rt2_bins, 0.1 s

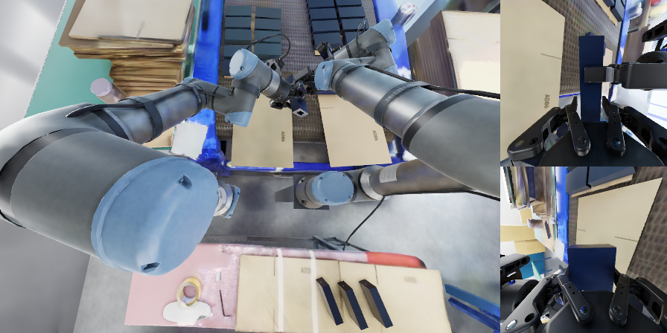R 402 -153 311, -12 69 -71, 11 -70 -70, 77. L 343 -159 326, 12 -70 -71, 12 -70 71, 53. Camera -57 19 911, 22 1 -98, 3 -100 0

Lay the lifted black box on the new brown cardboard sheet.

0 128 128 128 128 128 128 147 127 134 134 128 128 128 73
